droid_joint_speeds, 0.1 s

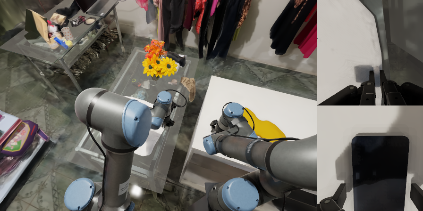R joints -70 -89 -150 -31 90 88, 323 -329 70, 0 0 -100, -93 -36 0, 87. L joints -113 -121 -116 -32 90 -1, 435 -24 15, 0 0 -100, -40 -92 0, 9. Camera -95 -11 1031, 56 2 -83, 1 -100 -2

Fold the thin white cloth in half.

[0.00, 0.00, 0.00, 0.00, 0.00, 0.00, 0.00, 0.02, 0.19, 0.01, -0.20, 0.00, 0.02, 1.00]
